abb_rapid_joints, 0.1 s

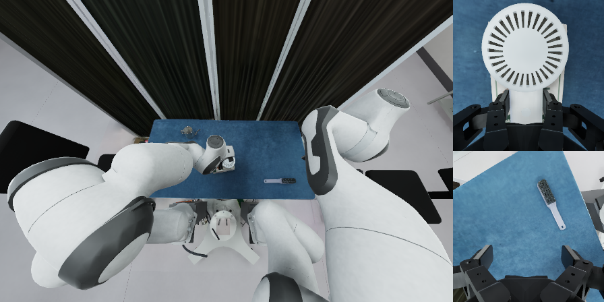R joints -37 -38 10 -147 7 109 42, 319 -396 331, -1 1 -100, -89 46 1, 85. L joints 1 1 -35 -158 2 159 -4, 322 25 72, 0 0 -100, -98 -21 0, 39. Camera 99 -22 884, 35 0 -94, 2 -100 0
T_ROB_R: MoveAbsJ [-36.5,-37.5,10.2,-147.0,6.6,109.1,41.8], vmax, fine, tool0;
T_ROB_R: g_MoveTo 84.9;
T_ROB_L: MoveAbsJ [1.0,1.4,-35.5,-157.5,2.1,158.6,-3.7], vmax, fine, tool0;
T_ROB_L: g_MoveTo 38.7;

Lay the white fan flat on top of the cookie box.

T_ROB_R: g_MoveTo 85.0;
T_ROB_L: g_MoveTo 7.6;
